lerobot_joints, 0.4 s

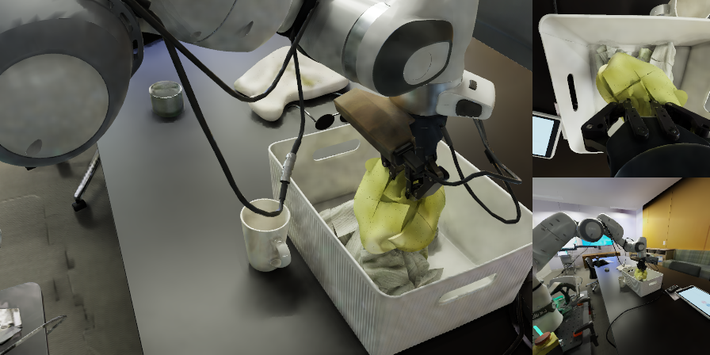R joints 6 49 9 -69 -7 120 12, 749 162 177, 2 2 -100, -6 100 2, 31. Camera 329 -349 695, 28 74 -61, 93 -36 0
{"j1.pos": 6.2, "j2.pos": 49.4, "j3.pos": 8.6, "j4.pos": -69.3, "j5.pos": -6.9, "j6.pos": 120.2, "j7.pos": 11.5, "grip.pos": 35}

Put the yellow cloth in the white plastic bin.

{"j1.pos": 7.3, "j2.pos": 56.7, "j3.pos": 7.5, "j4.pos": -63.9, "j5.pos": -7.8, "j6.pos": 121.6, "j7.pos": 12.3, "grip.pos": 80}
